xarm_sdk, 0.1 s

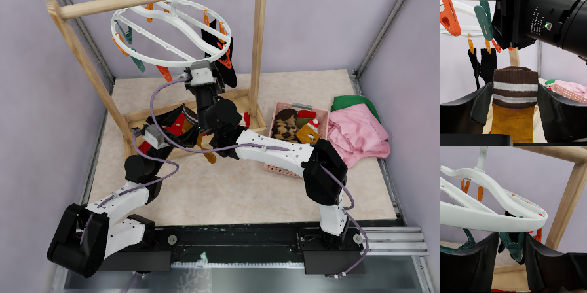R 395 80 420, 93 10 35, 4 -99 16, 40. L 293 132 323, 65 -58 50, -64 -76 -5, 71. Camera -158 16 955, 48 4 -88, 0 -100 -4
right.set_servo_cartesian([394.7, 79.9, 420.1, 24.6, -67.4, 159.6])
right.set_gripper_position(388)
left.set_servo_cartesian([293.3, 132.1, 323.2, -6.0, -60.0, 145.0])
left.set_gripper_position(694)

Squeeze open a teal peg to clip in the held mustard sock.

right.set_servo_cartesian([391.4, 64.6, 425.2, 26.1, -66.4, 146.3])
right.set_gripper_position(169)
left.set_servo_cartesian([293.3, 132.1, 323.3, -6.0, -60.0, 145.0])
left.set_gripper_position(597)
